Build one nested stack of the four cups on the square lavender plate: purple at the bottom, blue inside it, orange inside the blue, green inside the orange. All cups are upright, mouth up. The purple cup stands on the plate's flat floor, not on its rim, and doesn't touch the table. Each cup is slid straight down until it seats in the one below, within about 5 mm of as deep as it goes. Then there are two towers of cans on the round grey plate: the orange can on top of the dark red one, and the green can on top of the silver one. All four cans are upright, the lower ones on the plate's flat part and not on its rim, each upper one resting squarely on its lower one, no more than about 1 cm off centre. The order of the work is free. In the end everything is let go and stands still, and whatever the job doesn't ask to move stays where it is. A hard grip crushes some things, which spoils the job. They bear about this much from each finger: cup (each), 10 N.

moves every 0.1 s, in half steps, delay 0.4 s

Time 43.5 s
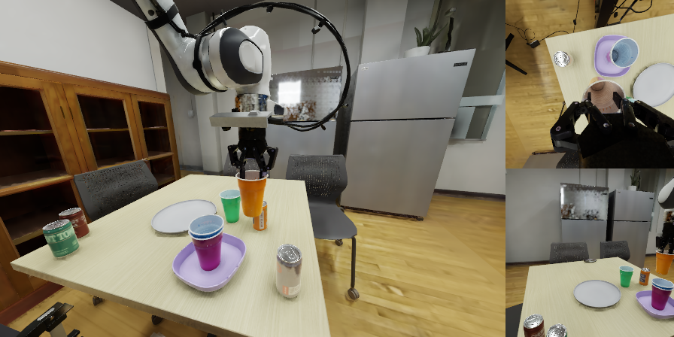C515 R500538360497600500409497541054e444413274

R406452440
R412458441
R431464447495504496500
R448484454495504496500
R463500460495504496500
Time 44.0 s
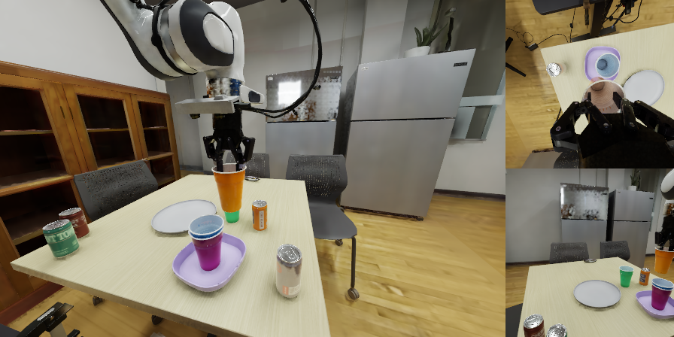C515 R485531355498600501409498541054e436408264

R471512464495502496500
R476514471
R481510477499502496500
R484508482501504494500
R487506485501504494500
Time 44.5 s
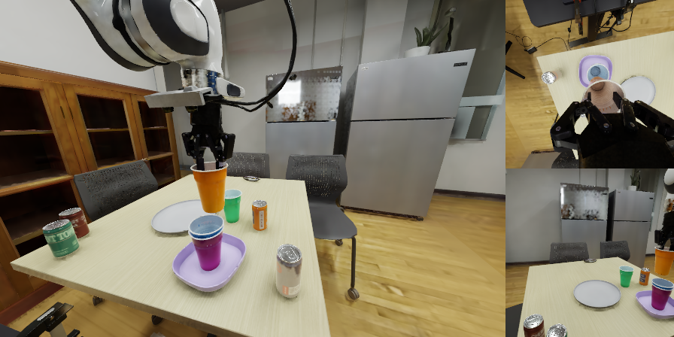C515 R475529350497600501409497541054e431406256

R485506486501504494500
R483506487501502494500
R487502489501502494500
R490498490
R494494492
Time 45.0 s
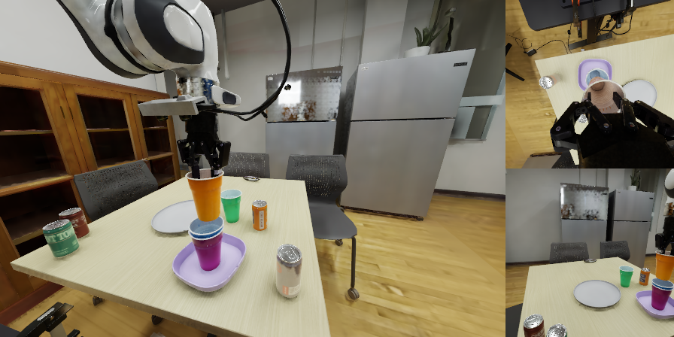C515 R473533348497600500409498541054e431406256

R494492492
R494492492
R494492492
R494492492
R497490492
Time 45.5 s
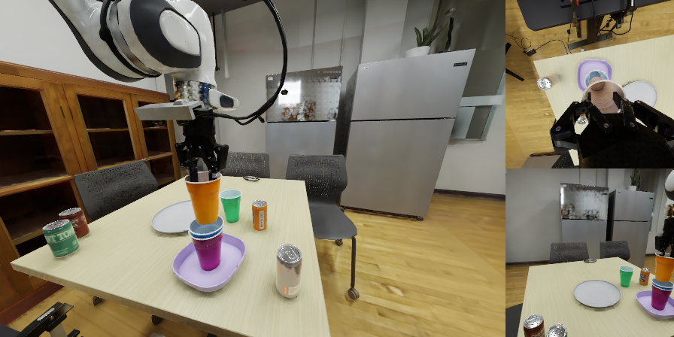C515 R471534348497600500409498541054e430406256

R498492494
R499494496
hold
hold
hold
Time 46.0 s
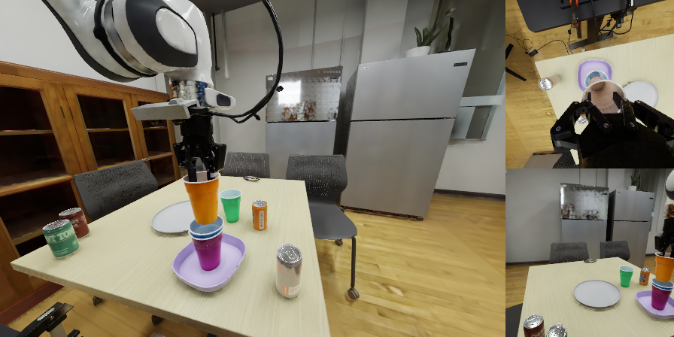C515 R471534347499600500409499542054e430406255

hold
hold
hold
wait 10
R506518511
R509538518
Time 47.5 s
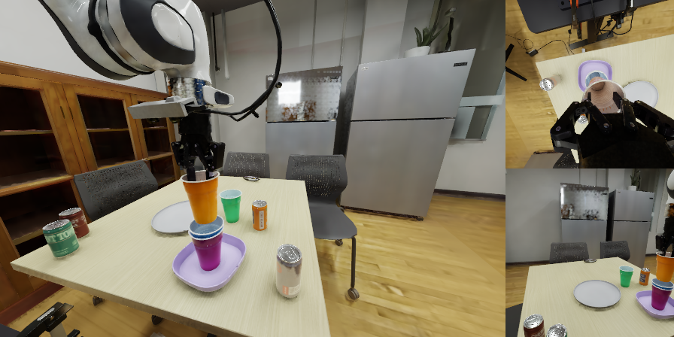C515 R470533346500600500409500542054e429406254

R509566518
R507590517
R506582511
R503586508
R503580508
R502572506
R504564505
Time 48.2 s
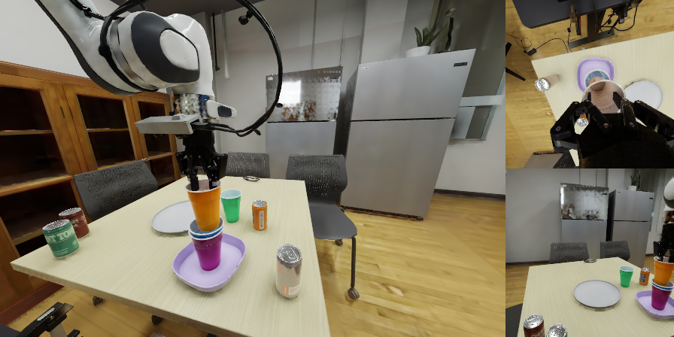C515 R471542348500600500409500542054e432407260

R502544503
R502534503
R504528505
R504524505
R504524505
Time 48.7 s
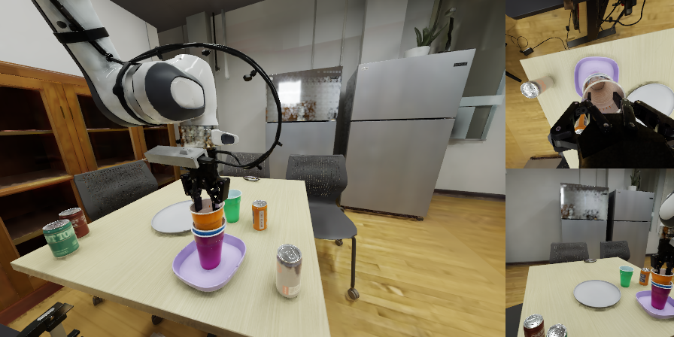C515 R471556349499600500409500542054e437410271

R502522503
R502516503
R502516503
R502516503
R502516503
